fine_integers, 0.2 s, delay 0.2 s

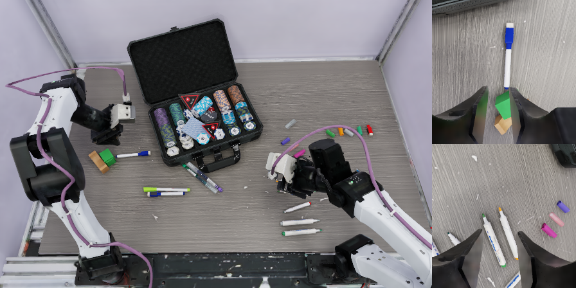R 218 -162 111, 43 58 -70, 90 -28 32, 39. L 364 322 102, 11 -55 -83, -99 -13 -5, 24. Camera -159 8 951, 50 2 -86, -1 -100 -3
21806,-16174,11111,-20912,-17669,-11293,3911,36387,32232,10235,20268,-17973,6626,2353

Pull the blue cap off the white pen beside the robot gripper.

22947,-14772,12216,-20291,-18084,-12104,4006,35419,32025,7846,19852,-17893,6275,2274
